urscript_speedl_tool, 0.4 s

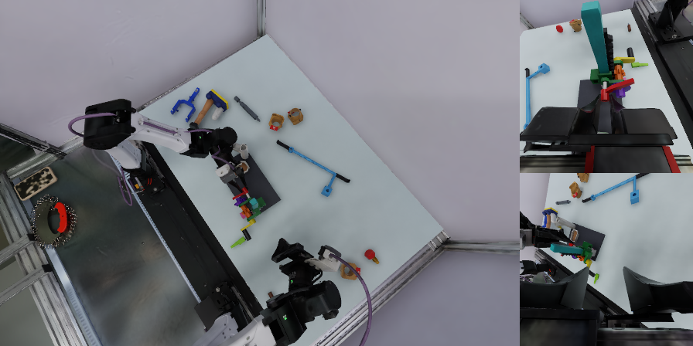R 92 763 -21, 14 58 80, 76 45 -46, 71. L -61 855 174, 53 29 -80, -85 12 -52, 16. Camera 955, 0 97 26, 100 0 0

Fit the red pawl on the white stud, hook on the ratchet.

speedl(in_tool([0.000, 0.000, 0.000, 0.00, 0.00, 0.00]), a=5) # right
rq_move(41) # right
speedl(in_tool([0.006, 0.000, 0.018, 0.01, 0.01, 0.01]), a=5) # left
rq_move(251) # left
